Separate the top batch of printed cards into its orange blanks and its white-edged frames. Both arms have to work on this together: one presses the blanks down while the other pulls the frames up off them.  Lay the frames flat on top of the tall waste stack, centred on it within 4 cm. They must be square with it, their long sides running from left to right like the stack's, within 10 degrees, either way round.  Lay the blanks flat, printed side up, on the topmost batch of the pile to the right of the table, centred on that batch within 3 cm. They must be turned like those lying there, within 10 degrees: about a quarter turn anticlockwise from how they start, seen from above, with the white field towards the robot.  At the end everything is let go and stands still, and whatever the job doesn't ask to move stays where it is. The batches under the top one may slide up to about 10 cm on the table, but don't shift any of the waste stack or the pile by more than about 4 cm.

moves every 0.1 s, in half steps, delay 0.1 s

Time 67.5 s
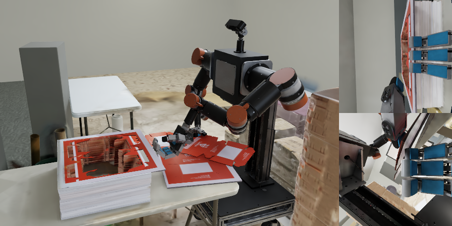C520 R562713722562451439463413533000e544668848 L488667609415459467449579534028e579636592

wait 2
R485500503500490502500 L484500496
R470500504499480504500 L469500491
R448500521500472508500 L458498486
R436500539502468511500 L452498485
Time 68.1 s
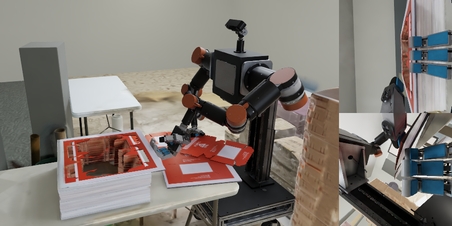C520 R558713723569452447461413529000e535665847 L484667607415459467449579534028e578634593

R428502545501470513500 L451498483
R428502545500472510500 L449500482
R426502536498472508500 L452500485e486488536
R423502530498470508500 L458498486e486488536
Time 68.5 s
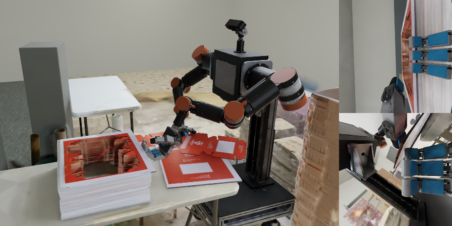C520 R544713732583457465462410521000e517653845 L473667604415459468449579533028e575631597

R439502517501480506500 L489498493
R455502508501490504500 L515490499
R479500503 L542480503
R494500501 L565472504
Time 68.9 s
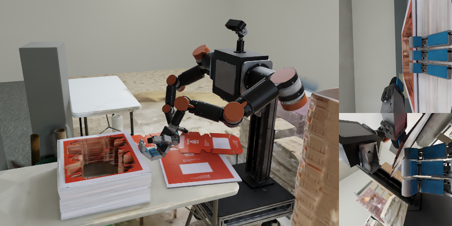C520 R533713736588459476462409516000e509648840 L472665603415459467449579534028e574631599

L554476504
L538482503e514518485
L518492500e507514497
hold
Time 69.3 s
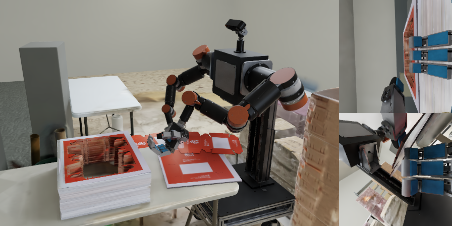C520 R533713736588460476463409516000e509647840 L482661603415459467449579534028e578634592

hold
hold
R500498500500500500540
R500498500500500500540
R500498500500500500523
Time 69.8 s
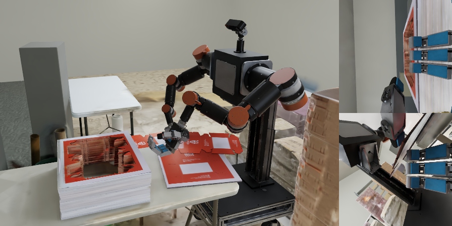C520 R533713736588460476462409516025e509647840 L483661603415459467449579534028e578635592

R500498500
R515498497502508498500
R528498496503516497500
R554498496506528491500
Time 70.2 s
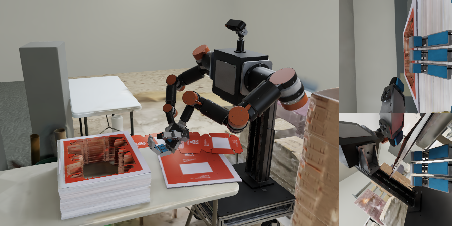C520 R535713735587459472463409516037e511648842 L483661603415459467449579534028e578635592

R577498493509540488500
R591496490507546487500
R593496486503548488500
R598496483498550489500
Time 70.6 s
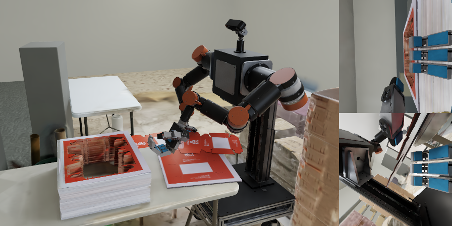C520 R550713733571456445462410524037e526656852 L483661603415459467449579534028e578635592

R598498477494552490500
R599500478492552490500
R601500480492552488500
R596498483495550487500
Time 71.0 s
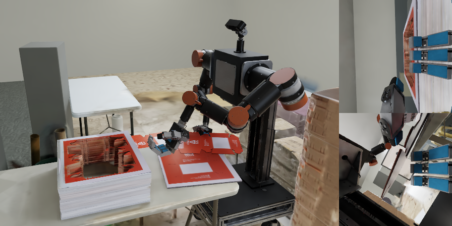C520 R570713728541449424470414541038e564669854 L483661603415459467449579534028e578635592

R590496484495548485500
R567496486494534488500
R548496488495520493500
R522498495498510498500
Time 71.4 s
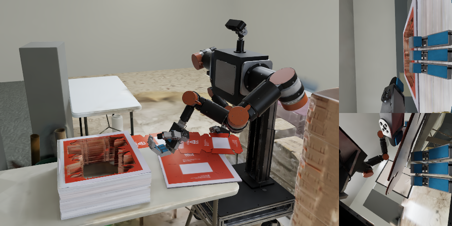C520 R585712725511444418477418553038e589669846 L483661603415459467449579534028e578635592

R507498497
hold
hold
R500500500500500500461
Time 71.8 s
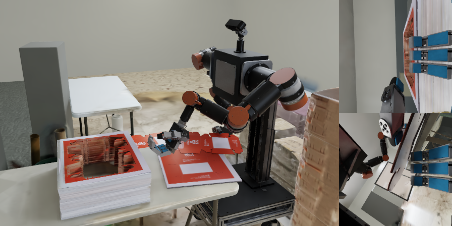C520 R587712725509443418478419554038e592669843 L483661603415459467449579534028e578635592

R500502500500500500461
R498502500
R500502500
R495494505498498508500
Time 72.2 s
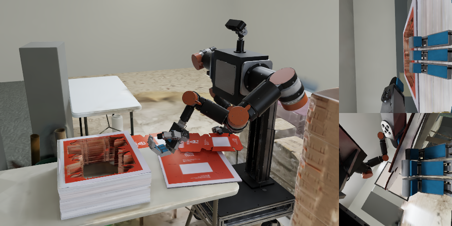C520 R587713725509443418478419554000e591669844 L483661603415459467449579534028e578635592

R488482509494498517500
R477466519491496531500
R469456526488494542500
R465452529486494544500
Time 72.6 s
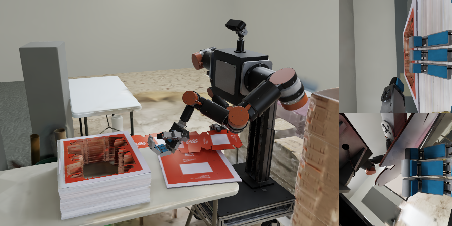C520 R583707728521442422491419558000e587670846 L483661603415459467449579534028e578635592

R467452529485492546500
R467450529487492546500
R465450529487494546500
R465452529485494546500
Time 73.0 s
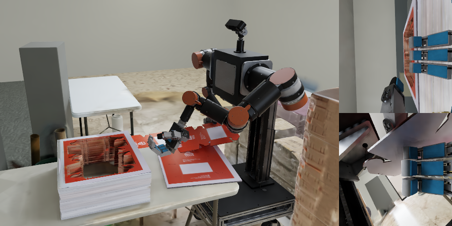C520 R576696734545445429515427566000e577670851 L483661603415459467449579534028e578635592

R467454529486494544500
R475464521490494533500
R480476514495496523500
R490488508497498512500
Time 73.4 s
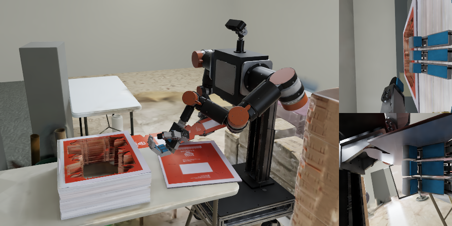C520 R570687739562455436531439573000e568670854 L483661603415459467449579534028e578635592

R498498502
hold
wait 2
R487504511496494507500
R475506521495486513500
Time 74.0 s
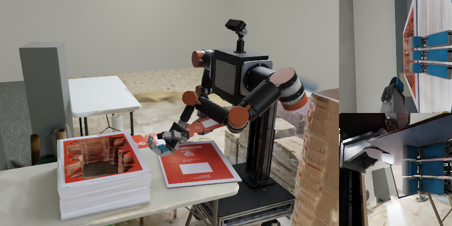C520 R569686740565456438532442575000e564669855 L483661603415459467449579534028e578635592

R452516540494474527500
R433522559492462537500
R419524568493462539500
R412524570496466536500
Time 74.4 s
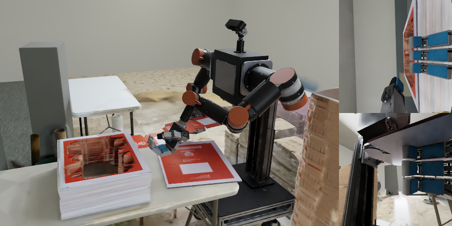C520 R558689750584468457525452584000e546665857 L483661603415459467449579534028e578635592

R410524570502478525500
R410522570509488516500
R411518568515496507500
R409516567518502502500
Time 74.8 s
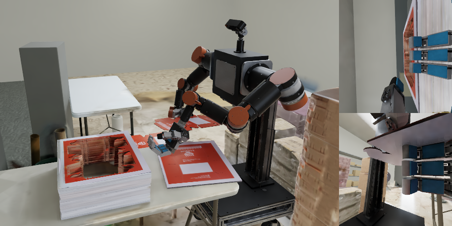C520 R539694765594482470519453586000e530657859 L483661603415459467449579534028e578635592

R410518570518502500500
R410518570518502502500
R410516570518502502500
R410516570518504500500
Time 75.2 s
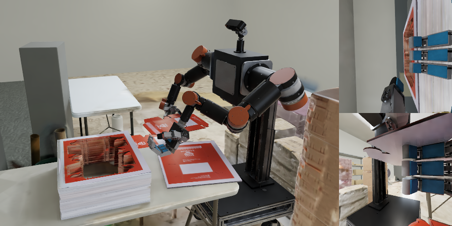C520 R520697780593487467520442579000e524649864 L483661603415459467449579534028e578635592

R415516569520504503500
R417516567522504503500
R427512559522504501500
R439510552520502501500
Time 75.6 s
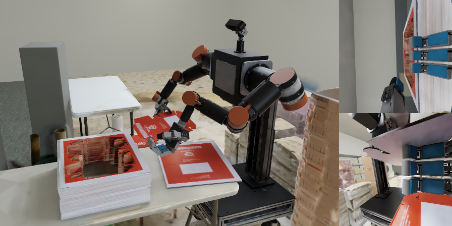C520 R502701795592492462522430568000e520644865 L483661603415459467449579534028e578635592

R441508550520504503500
R441510550522504503500
R441508552524504501500
R443510551526504502500
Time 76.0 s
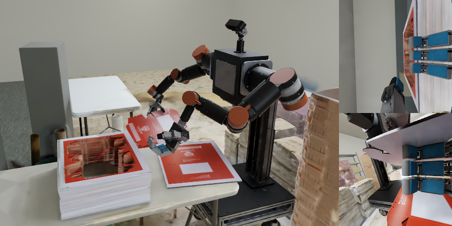C520 R490703806591499459524420555000e517640865 L483661603415459467449579534028e578635592

R445512551526506502500
R450516550525506499500
R470534542522512493500
R490554533521518488500
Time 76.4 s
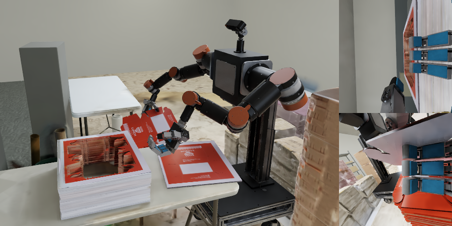C520 R479707817589506455525411538000e514637865 L483661603415459467449579534028e578635592

R503564531520522486500
R507568530518522484500
R506568526518522484500
R505570522518520486500
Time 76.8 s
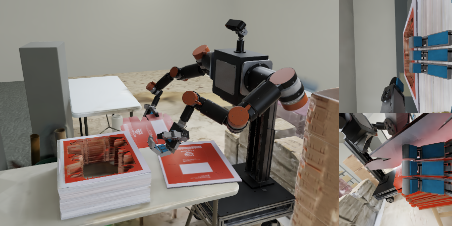C520 R479721823581505442520404520000e516637867 L483661603415459467449579534028e578635592

R506562518516518485500e498512489
R507558514513516487500e495510487
R503556513513516489500
R504560511515516487500
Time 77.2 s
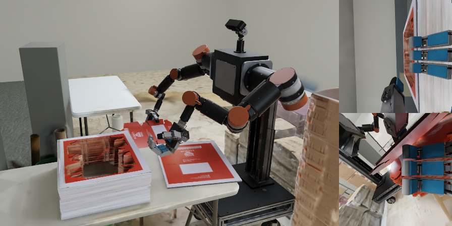C520 R480734827573504432511401507000e516640865 L483661603415459467449579534028e578635592

R502558509515516487500
R502558509515516489500
R503548507510514490500
R505540507508510492500
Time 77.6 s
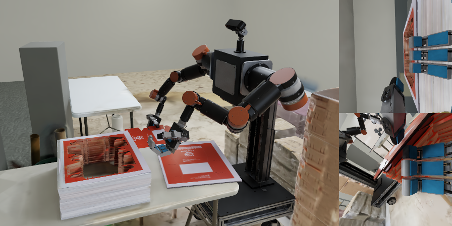C520 R480745829565505424503400496000e516644862 L483661603415459467449579534028e578635592

R503522505505504495500
R502506500
hold
hold
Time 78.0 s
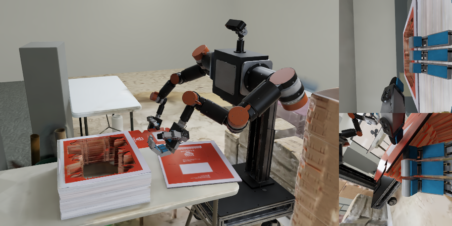C520 R480750830562505421499400493000e517647859 L483661603415459467449579534028e578635592

hold
R499502504502500500528
R498504508502500500528
R494502517500508500516
R492502525500516500500
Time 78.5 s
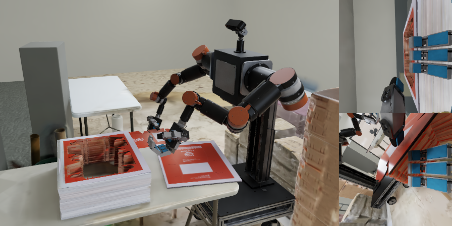C520 R480751831561506421499400492025e517647860 L483661603415459467449579534028e578635592

R484498544500528500500
R476496558500538500500
R467480544499526506500
R460464524500512510500
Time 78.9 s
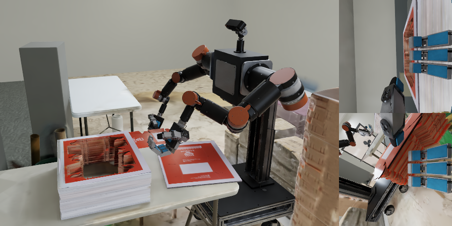C520 R475750840543506410499400492025e519644865 L483661603415459467449579534028e578635592

R451452507501502515500e479456520
R449446497502494517500e476456515
R471464485502496511500
R492482472
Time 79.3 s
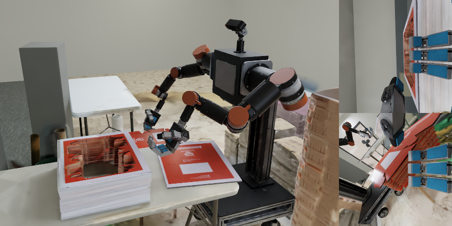C520 R467741841542512410509401491026e517637869 L483661603415459467449579534028e578635592

R505494462
R510498457
R512498456
R512496456
